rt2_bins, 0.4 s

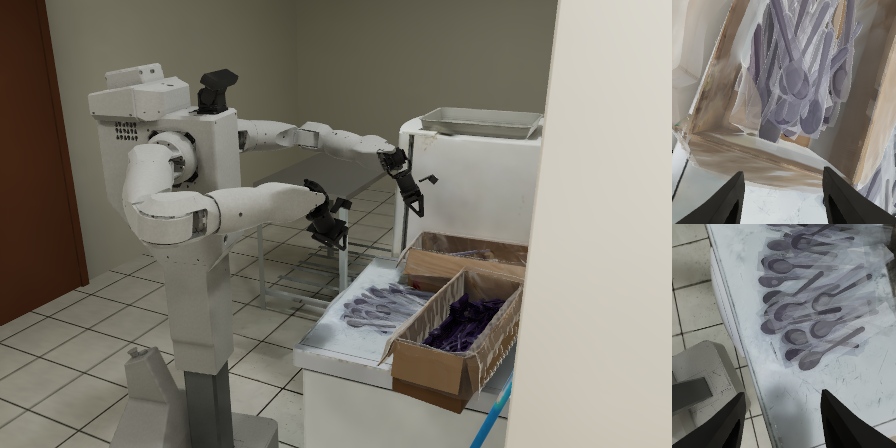R 507 -103 263, 24 48 -84, 89 -46 -1, 46. L 707 299 245, 46 -6 -89, 18 -97 16, 47. Base. Head 0 29. Camera 880 -1667 917, -22 91 -34, 97 23 0

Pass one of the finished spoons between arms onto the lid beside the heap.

0 128 128 128 128 128 128 125 128 128 128 128 128 128 123 141 119 130 128 128
